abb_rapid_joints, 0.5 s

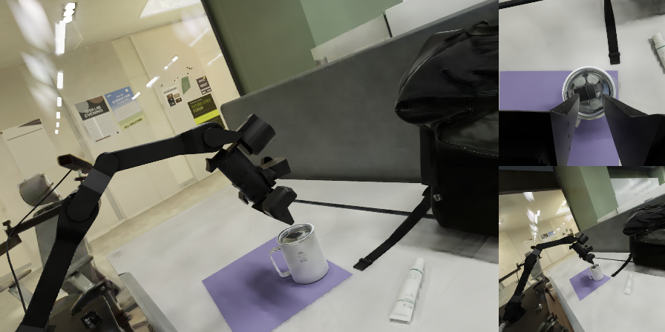R joints -12 135 126 -60 0 0, 532 -112 145, 34 -8 -94, -21 -98 0, 28. Camera 178 -687 423, 48 85 -21, 77 -52 -38
MoveAbsJ [-11.9,135.5,126.3,-60.0,0.2,0.2], vmax, fine, tool0;
g_MoveTo 28.1;

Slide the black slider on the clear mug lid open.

MoveAbsJ [-11.9,128.4,127.7,-68.3,-0.1,-0.3], vmax, fine, tool0;
g_MoveTo 86.0;
